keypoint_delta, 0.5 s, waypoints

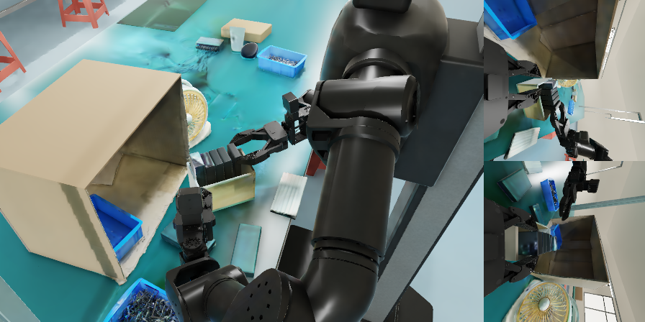R -21 729 799, -91 16 -38, -39 -1 92, 64. L -118 699 623, -12 24 96, 99 0 12, 30. Camera 872, 0 69 73, 100 0 0

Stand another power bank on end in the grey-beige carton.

R500507500493501517507501483 L500500500495500500504500501
